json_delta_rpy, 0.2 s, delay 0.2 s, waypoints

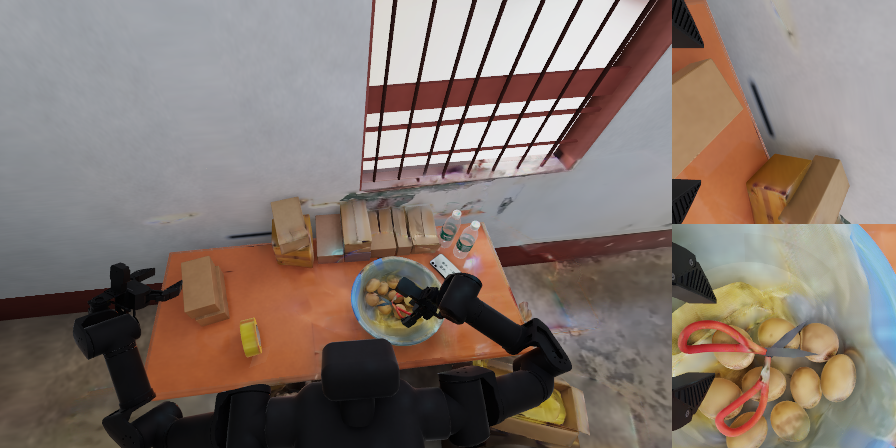R 357 -240 89, 18 21 -96, 83 -56 3, 67. L 479 564 267, 70 -38 -60, -46 -89 2, 108. Camera -80 41 1336, 56 -3 -83, -7 -100 -1

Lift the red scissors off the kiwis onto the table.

{"right": {"position": {"x": 2.9, "y": 2.4, "z": -5.1}, "rotation": {"roll": 0.2, "pitch": -0.5, "yaw": -0.4}, "grip": 0.55}}
